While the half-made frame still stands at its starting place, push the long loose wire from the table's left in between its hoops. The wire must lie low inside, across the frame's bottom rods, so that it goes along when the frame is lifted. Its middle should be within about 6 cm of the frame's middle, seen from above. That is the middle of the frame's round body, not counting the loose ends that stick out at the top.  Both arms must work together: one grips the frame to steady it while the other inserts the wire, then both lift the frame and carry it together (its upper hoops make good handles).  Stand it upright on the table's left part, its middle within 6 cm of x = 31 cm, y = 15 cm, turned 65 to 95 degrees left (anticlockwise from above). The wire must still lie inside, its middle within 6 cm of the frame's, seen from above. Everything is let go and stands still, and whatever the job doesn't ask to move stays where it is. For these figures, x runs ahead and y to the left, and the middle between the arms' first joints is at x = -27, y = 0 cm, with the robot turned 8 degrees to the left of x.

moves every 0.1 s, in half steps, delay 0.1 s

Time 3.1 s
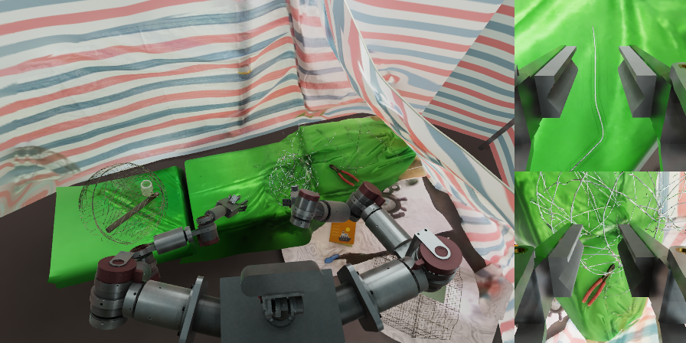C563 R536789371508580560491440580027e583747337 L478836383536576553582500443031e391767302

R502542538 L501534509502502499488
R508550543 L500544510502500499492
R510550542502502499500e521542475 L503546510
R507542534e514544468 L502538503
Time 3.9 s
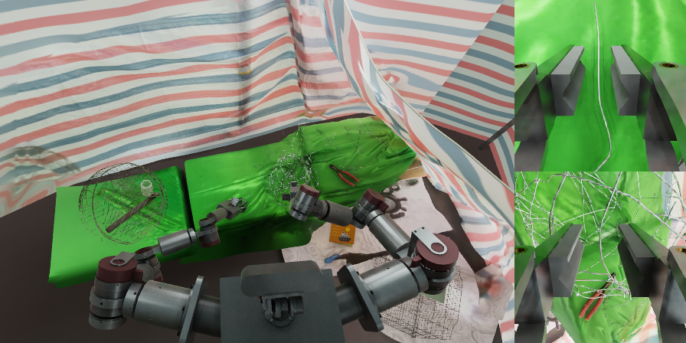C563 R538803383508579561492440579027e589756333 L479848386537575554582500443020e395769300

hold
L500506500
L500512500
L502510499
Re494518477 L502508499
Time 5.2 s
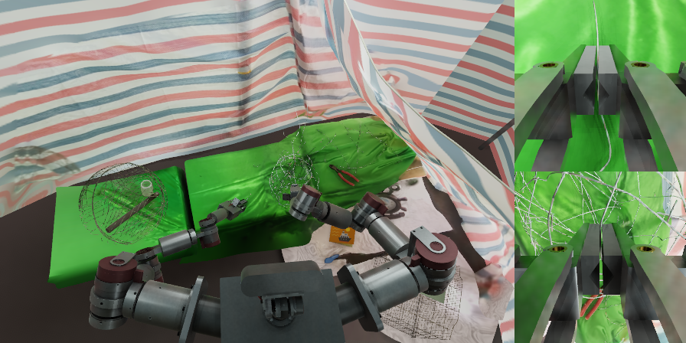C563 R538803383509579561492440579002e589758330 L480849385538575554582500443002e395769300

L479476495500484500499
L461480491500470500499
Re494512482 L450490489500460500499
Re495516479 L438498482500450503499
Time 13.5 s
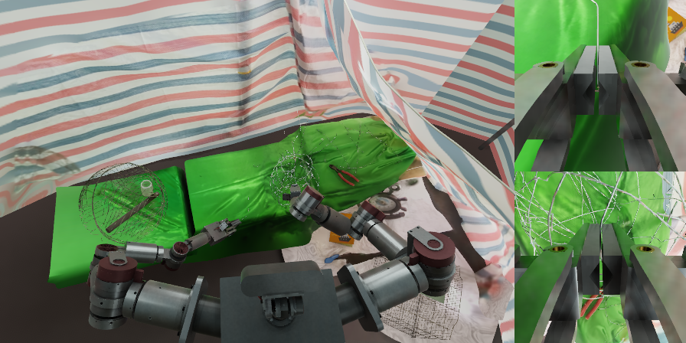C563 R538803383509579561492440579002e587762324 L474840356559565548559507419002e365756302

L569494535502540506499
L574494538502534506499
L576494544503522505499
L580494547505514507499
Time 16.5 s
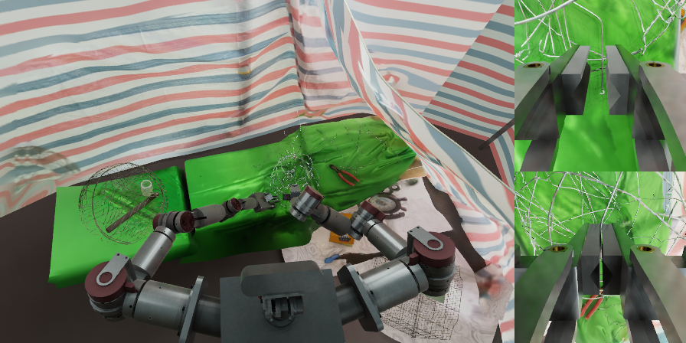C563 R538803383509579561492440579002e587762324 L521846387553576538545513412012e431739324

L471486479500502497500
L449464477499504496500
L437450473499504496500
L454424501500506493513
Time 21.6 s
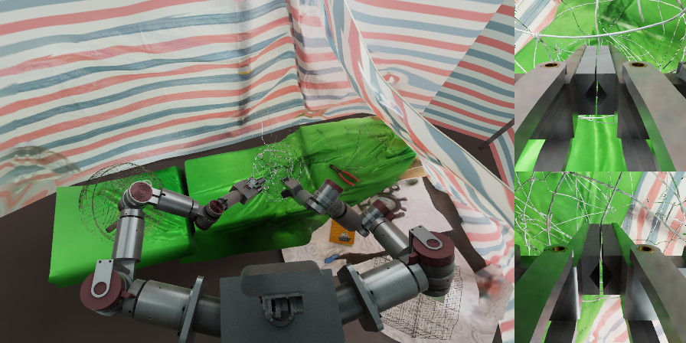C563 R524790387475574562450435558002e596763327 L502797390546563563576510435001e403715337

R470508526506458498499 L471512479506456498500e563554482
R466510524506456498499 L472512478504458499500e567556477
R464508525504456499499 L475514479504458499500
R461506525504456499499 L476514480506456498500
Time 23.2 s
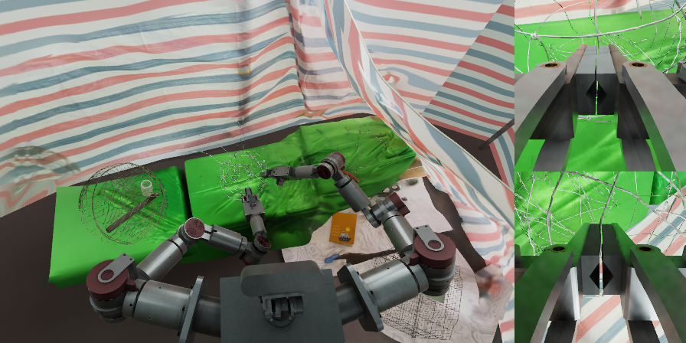C563 R501801400436570532425435493002e606759335 L485810385482553583598509516001e442740316

L500504497
L502504499
L502504499
L500504497
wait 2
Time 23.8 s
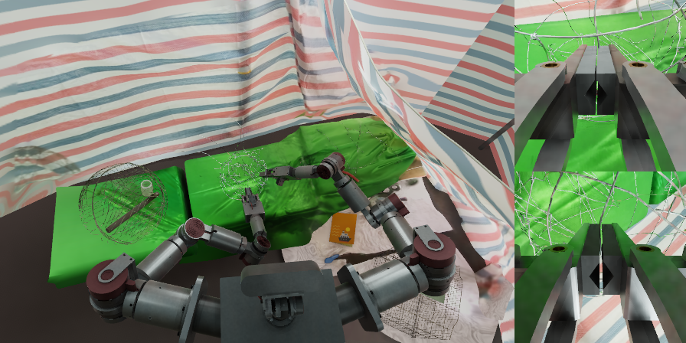C563 R501801400436570532425434493002e606759334 L485810385482553583598509516001e442740316

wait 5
R499500498500500500524 L502502499500500500525
R499500498499500498524 L502502499500500500525
R499500498499500498518 L502502499498500501518
hold
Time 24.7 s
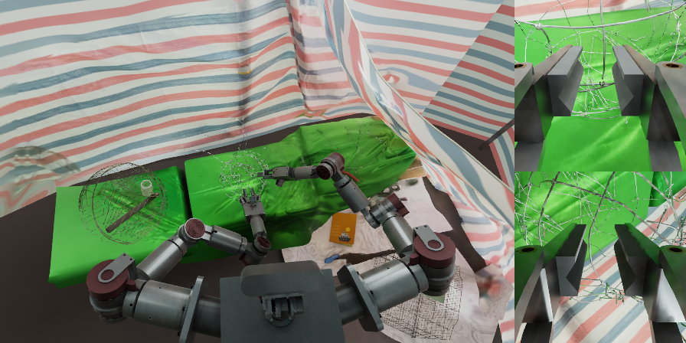C563 R501801399436570531425434493022e606759334 L485811384482553583598509515023e442740316

hold
hold
hold
R511488495 L502488482
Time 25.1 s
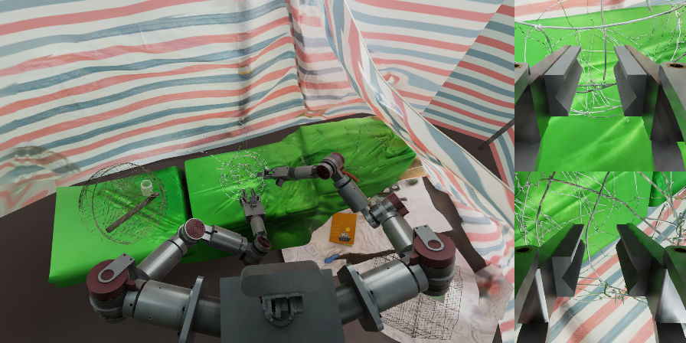C563 R501801399436570531425434493024e606759334 L485811384482554582598510515024e442740316

R522476489 L505478465
R536464485 L493468459500512500500
R545454480 L478462455500522500500
R542460483 L466468470502520499500
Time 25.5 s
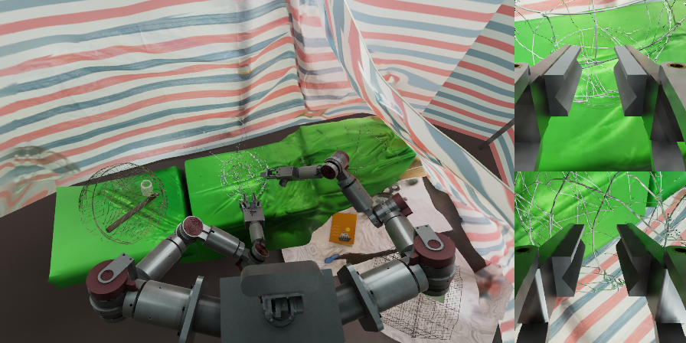C563 R505795396436570531425435493024e609759335 L486806376488554583599510508024e439739318

R534470489 L472478481500516500500
R518484494e505506494 L483488493500508500500
R507496500e497506492 L494496502e488508501
hold
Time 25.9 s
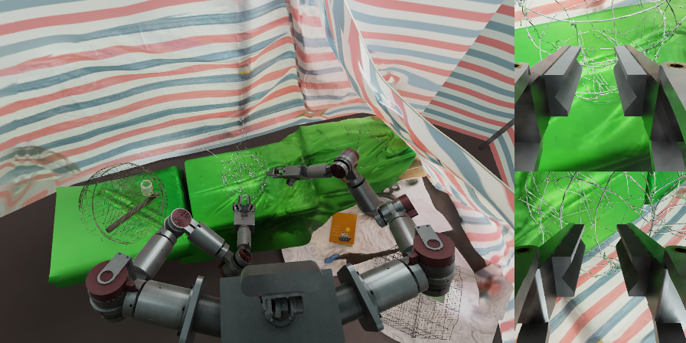C563 R511790394436570531425435493024e613759335 L482802372496554584600509499024e429739324

hold
hold
hold
hold
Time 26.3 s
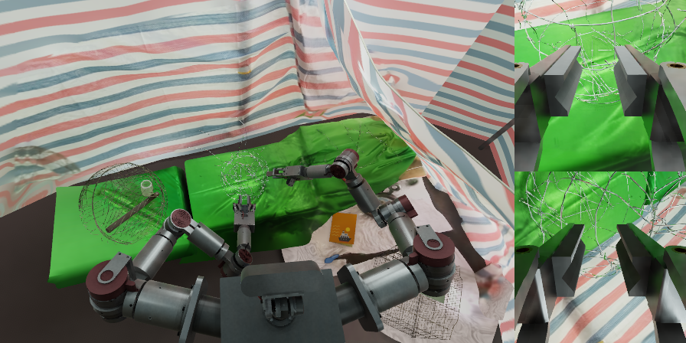C563 R511790394436570531425435494024e613759334 L482802372496554584600509499024e429739324

hold
hold
hold
hold
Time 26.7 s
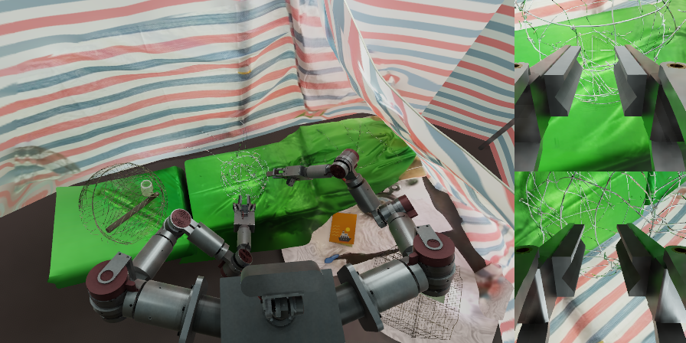C563 R511790394436571531425435494024e613759334 L482802372496554584600509499024e429739324

hold
hold
hold
hold
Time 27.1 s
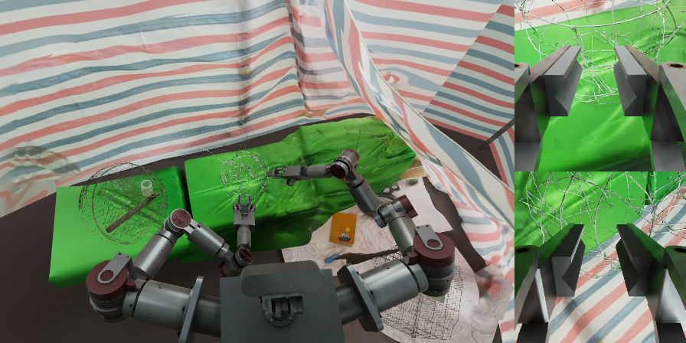C563 R511790394436571531425435494024e613759334 L482802372496554584600509499024e429739324

hold
hold
hold
hold
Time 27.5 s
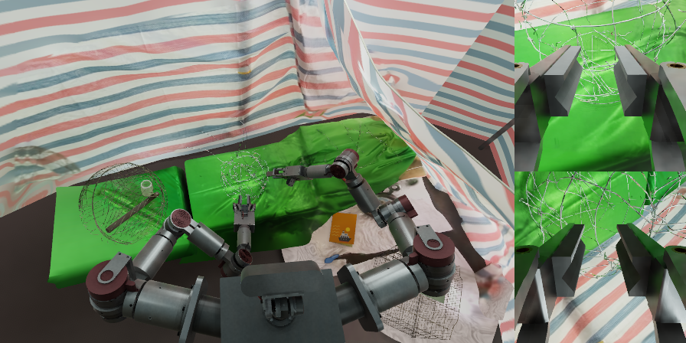C563 R511790394436571531425435494024e613759334 L482802372496554584600509499024e429739324

done
